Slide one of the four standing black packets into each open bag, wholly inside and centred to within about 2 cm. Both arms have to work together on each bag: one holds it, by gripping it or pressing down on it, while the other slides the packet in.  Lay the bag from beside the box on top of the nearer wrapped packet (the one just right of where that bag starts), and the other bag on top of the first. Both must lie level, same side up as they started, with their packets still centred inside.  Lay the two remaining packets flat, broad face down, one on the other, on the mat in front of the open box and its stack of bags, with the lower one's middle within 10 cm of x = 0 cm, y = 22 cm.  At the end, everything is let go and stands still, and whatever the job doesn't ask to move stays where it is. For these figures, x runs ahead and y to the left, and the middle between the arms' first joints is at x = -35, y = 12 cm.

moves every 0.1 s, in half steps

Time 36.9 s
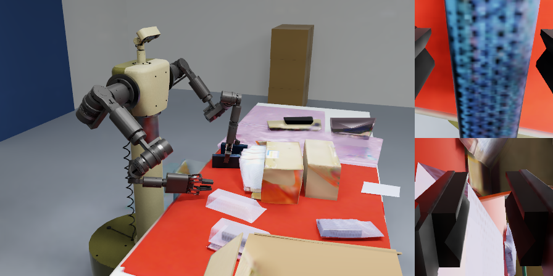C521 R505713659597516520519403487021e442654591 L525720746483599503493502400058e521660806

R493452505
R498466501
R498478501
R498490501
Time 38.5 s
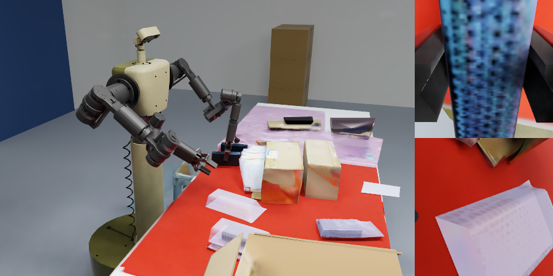C521 R509700670581556485532436430075e449658614 L524715745482598501494500400034e520661805

R496484536536538540500 L484436474481500505490
R493484539538536539500 L474452452462500507490
R491482539540536539500 L463472433447500511490
R479478542542534538500e517484551 L464482430445500512490
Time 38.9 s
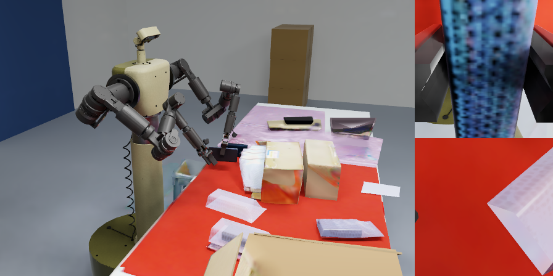C521 R507696678556582486523468408075e453658628 L518705733476593471494469405034e516666811

R469476543543534535500e516482543 L470484430444500510490
R460472542538530529500 L473482433441498507490
R451470541535526521500 L476482434443498506490
R452476532528516511500 L480484435444496504490
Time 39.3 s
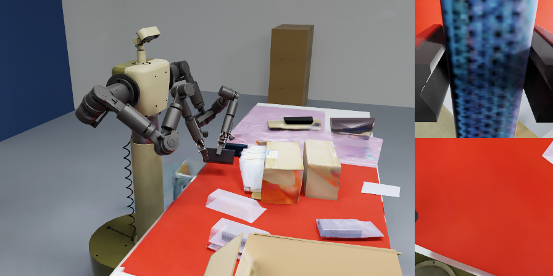C521 R499690687538593500505498400075e454657635 L513701718472570434496431428034e500679821

R455482523519508506500e501500497 L485482435441492502490
R467488514511506502500e509490488 L486480433443490502490
R481490507 L490482433445490501490
R491496503 L494484436449490501490
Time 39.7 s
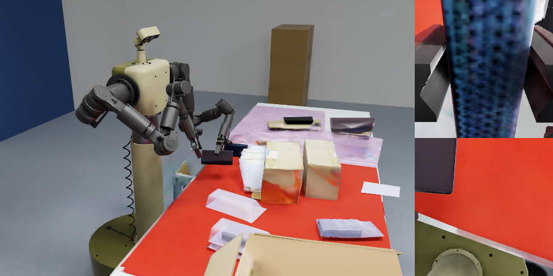C521 R493688690536593506501506400075e454656635 L511697703477536409497407464034e480688823

L496484442456488503490e419524464
Re513482478 L499484449465490502490e439516461
Re516476473 L501486457471492502490
L502490471481494501490
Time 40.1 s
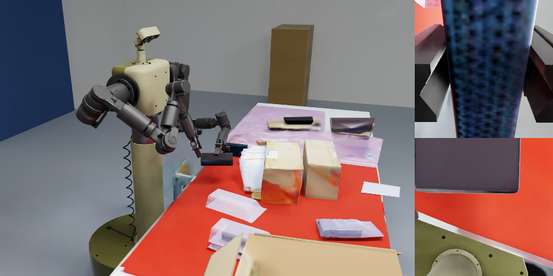C521 R492688690536593506501506400075e456654633 L511695693483512402499401488034e468691817

L500494483488496502490
L499496492494500502490
Re510484481
Re509486484
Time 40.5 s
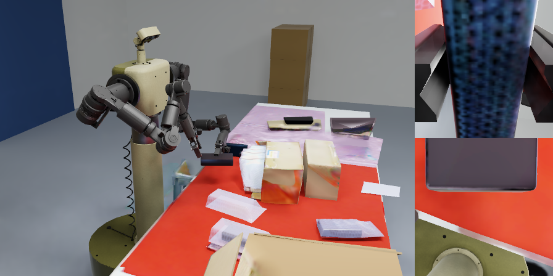C521 R492688690536593506501506400075e456653632 L511694691484508402500400491034e466691815

hold
hold
hold
R510508503502502499500
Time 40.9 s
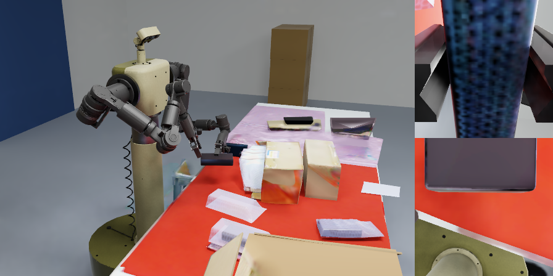C521 R493688690536593506501506400075e456653631 L511694691484508402500400492034e466691815

R518516508
R520522508502502499500
R519526506e501496480
R516530503e503494478
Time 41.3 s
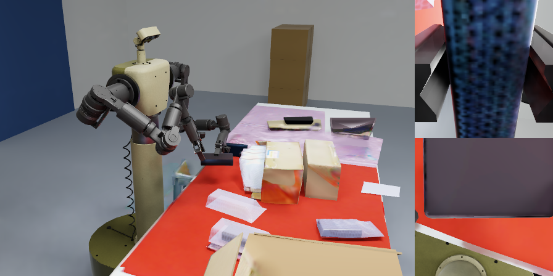C521 R496693692536593507500507400075e456653629 L511694691484508402500400492034e466691815

R513532502
R510526503
R509522501
R504512501
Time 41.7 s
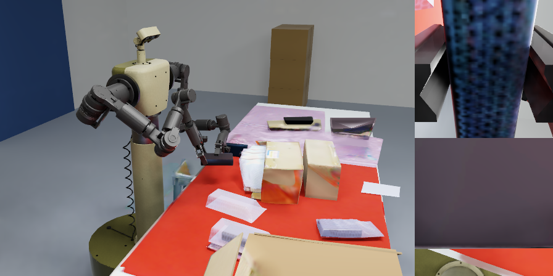C521 R499698692537593507500507400075e455654627 L511694691484508402500400492034e466691815

Re504494492
Re505492492
hold
hold
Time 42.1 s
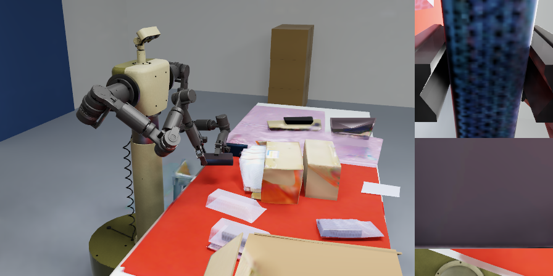C521 R499699692537593507500507400075e455654627 L511694691484508402500400492034e466691815

hold
R500500500500500500460
R500500500502500499460
R500500500500500500460
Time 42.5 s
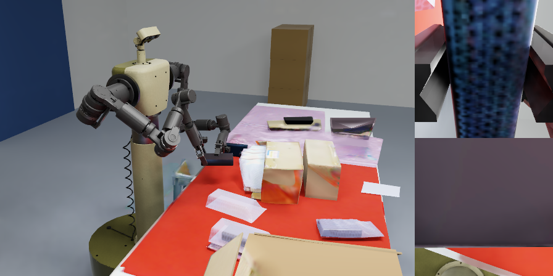C521 R499699692537593507500507400072e455654626 L511694691484508402500400491034e466691815

R500500500500500500460
R500500500500500500460
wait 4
L500500500500500500516
L500500500500500500516
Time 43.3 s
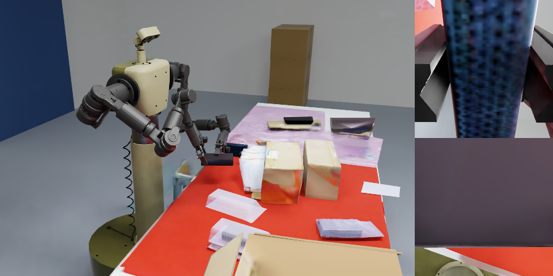C521 R499699692537593507500507400072e455654626 L511694691484508402500400492038e466691815

L502500499500498500515
L500502500500500500507
hold
hold
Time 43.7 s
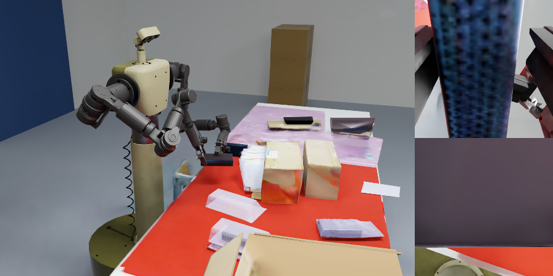C521 R499699692536593506500507400072e455654626 L511693691484508402501400492048e466691815

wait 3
R501500480
R501502461
R487514447497510503490
R474524439494520507490
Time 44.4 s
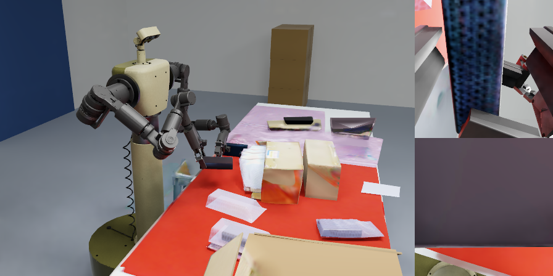C521 R498700685536593504496506400072e454654621 L511693691484508402500400492048e466691815

R448534474483538513490 L501500504502498499500
R426542512472554517490e507500623 L502500506
R424550513477554508490e490512606 L501506468513496500500
R430560494483552500490 L500514430525492497500
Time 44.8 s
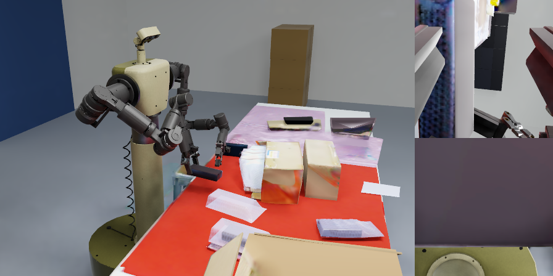C521 R485709682526595480460491409072e453657637 L512695689486513402502401487048e466691814

R454562468495534493490 L504514405528488494500
R478560451510518486490 L508516393532488495500e524490421
R490550450512512487490 L514516388533488497500e542478410
R495538463510504492490 L523516389532488495500
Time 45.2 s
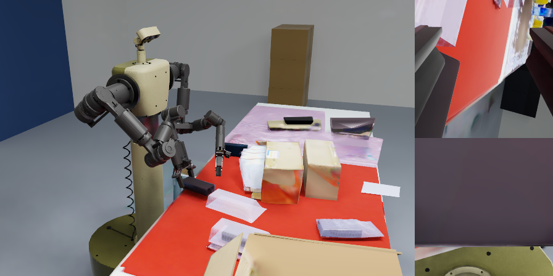C521 R478722673528593478443498418072e444667629 L514700664496539408503408461048e472688794

R501534478505502496490 L528514392534488494500
R500532489 L533512392534488494500e568436396
R499526498 L536508400530490495500e612422429
R498522501 L542510410527492492500
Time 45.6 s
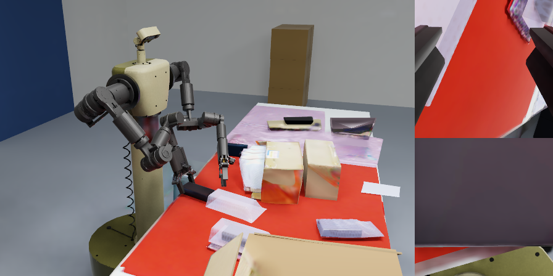C521 R478728671530593479443500418072e441669624 L520704642505561421507420440048e487674773

R500512500e503496490 L537512433521494494500
Re507492491 L530512453516496496500e577410461
L514520476508498497500
L509524495
